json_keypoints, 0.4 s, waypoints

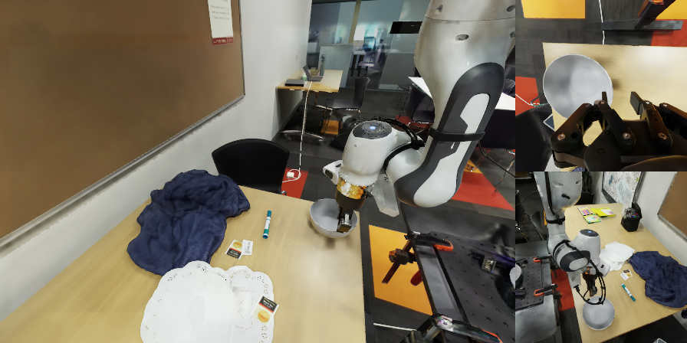R 375 -159 123, -1 -15 -99, -1 99 -15, 45. Camera 473 353 633, 27 -78 -56, -95 -32 -2
{"arm": {"points": [376.3, -140.6, 241.5, 374.9, -190.8, 127.8, 374.3, -127.0, 118.0]}}

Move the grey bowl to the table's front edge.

{"arm": {"points": [384.5, -145.2, 230.4, 384.5, -197.2, 117.5, 383.7, -133.2, 106.7]}}
